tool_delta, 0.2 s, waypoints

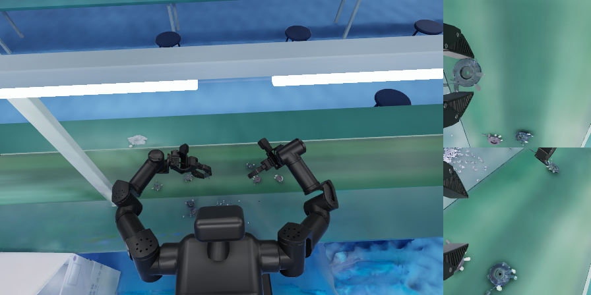R 140 1227 658, -55 84 -1, 64 43 63, 65. L -120 1235 666, 54 84 2, 84 -54 6, 49. Camera 1324, -2 82 57, 100 3 0

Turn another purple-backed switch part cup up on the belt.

R492519501484490516501 L509491513521501501480
